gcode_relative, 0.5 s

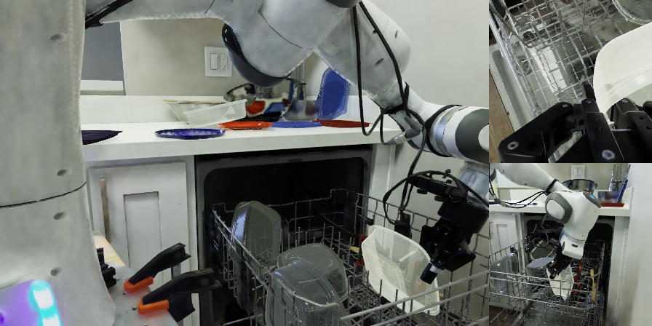R 625 -102 -246, -38 23 -90, 63 78 -7, 15. Camera 2 -328 93, 59 78 -20, 80 -60 0

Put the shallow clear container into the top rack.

G91 G1 X-0.5 Y-0.1 Z0.8 A0.3 B-0.2 C-0.1 S32.2
